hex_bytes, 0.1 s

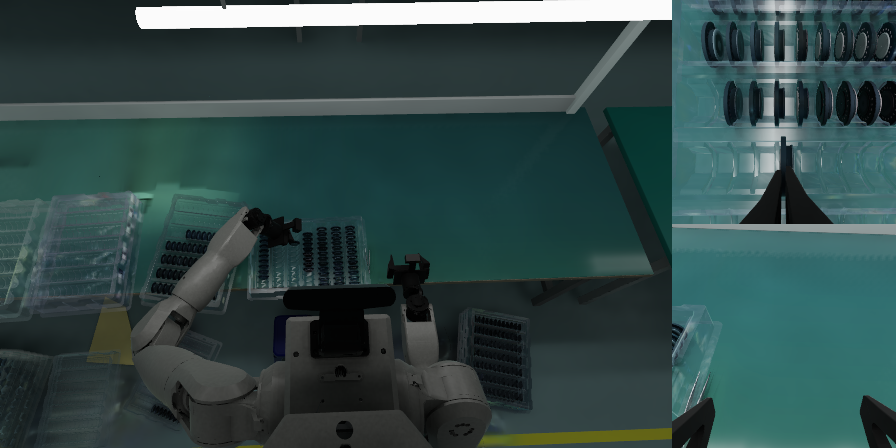R 254 1232 479, -3 37 93, 100 -3 4, 89. L -142 1283 562, 52 85 2, 5 -1 -100, 3. Camera 1361, 1 90 44, 100 -2 0

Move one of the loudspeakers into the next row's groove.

80080080080080080002280080880D800800800FFF
